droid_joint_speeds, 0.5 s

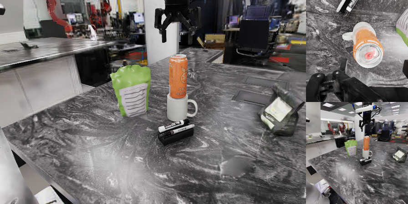R joints -4 2 2 -87 1 90 -14, 569 -16 297, 0 0 -100, -18 98 0, 89. Camera 42 -375 402, 66 60 -46, 66 -75 -4

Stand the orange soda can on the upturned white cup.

[0.00, 0.00, 0.00, -0.01, 0.00, 0.01, 0.00, 0.00]
